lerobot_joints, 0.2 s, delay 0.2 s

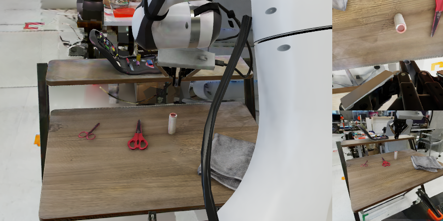R joints 14 32 -9 -105 5 155 8, 726 60 167, 32 -1 -95, 9 100 2, 11. Camera -254 204 704, 83 -10 -54, -9 -99 5
{"j1.pos": 13.7, "j2.pos": 32.2, "j3.pos": -9.2, "j4.pos": -104.9, "j5.pos": 4.8, "j6.pos": 155.4, "j7.pos": 7.8, "grip.pos": 12}

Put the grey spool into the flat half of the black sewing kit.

{"j1.pos": 14.6, "j2.pos": 38.2, "j3.pos": -8.3, "j4.pos": -89.9, "j5.pos": 3.3, "j6.pos": 144.7, "j7.pos": 7.3, "grip.pos": 0}
